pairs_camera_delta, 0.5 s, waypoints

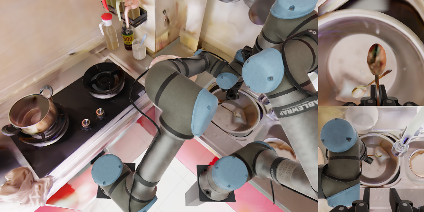R 349 -129 684, 22 29 93, 73 59 -36, 30. L 391 -47 1074, 5 55 83, -25 -80 54, 7. Camera 1117, 1 -52 -85

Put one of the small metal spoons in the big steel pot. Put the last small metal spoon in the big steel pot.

R: position x=+0 y=+0 z=+0 rotation rx=+0.0 ry=-0.1 rz=+0.0 grip=-1 | L: position x=+16 y=+72 z=+84 rotation rx=-0.8 ry=-12.6 rz=-0.3 grip=-6
